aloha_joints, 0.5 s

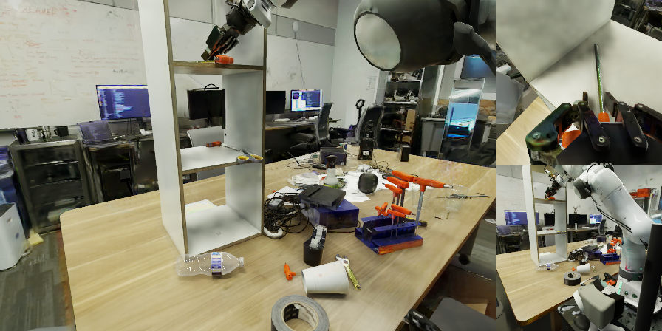R joints 41 38 -73 -65 78 107 120, 807 77 636, 61 44 -65, 59 -81 1, 28. Camera 86 453 536, 78 -56 -28, -59 -81 0
[0.724, 0.666, -1.280, -1.134, 1.353, 1.870, 2.097, 0.34]

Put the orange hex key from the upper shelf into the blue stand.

[0.695, 0.702, -1.280, -1.111, 1.399, 1.881, 2.097, 0.34]
